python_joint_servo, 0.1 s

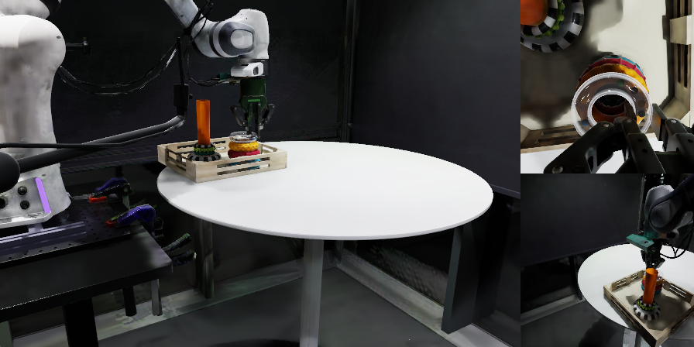R joints 27 32 -15 -107 9 135 105, 618 141 101, 0 -1 -100, 99 -11 0, 22. Camera -48 -1037 359, 49 83 -27, 86 -50 0
arm.servo_j([0.477, 0.550, -0.265, -1.873, 0.165, 2.351, 1.825])
arm.gripper.move(0.022)

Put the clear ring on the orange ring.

arm.servo_j([0.469, 0.548, -0.256, -1.875, 0.168, 2.354, 1.817])
arm.gripper.move(0.000)
